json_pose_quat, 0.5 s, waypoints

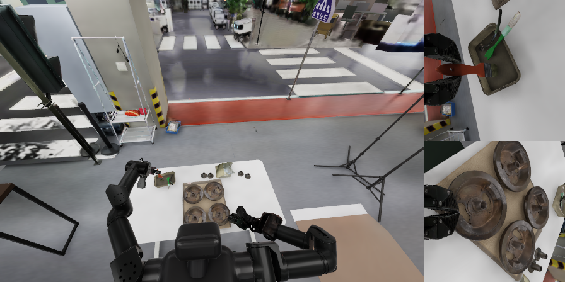R 331 -191 67, 45 54 -71, 77 -64 0, 0. L 676 350 154, 45 -15 -88, 26 97 -4, 22. Camera -67 -39 1278, 69 -4 -73, -5 -100 0
{"right": {"position": [0.331, -0.191, 0.067], "rotation": [0.163, -0.836, -0.393, -0.346], "gripper": 0.000}, "left": {"position": [0.676, 0.350, 0.154], "rotation": [0.238, 0.121, 0.962, -0.050], "gripper": 0.022}}

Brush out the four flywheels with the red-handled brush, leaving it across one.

{"left": {"position": [0.676, 0.351, 0.141], "rotation": [0.237, 0.121, 0.963, -0.047], "gripper": 0.000}}
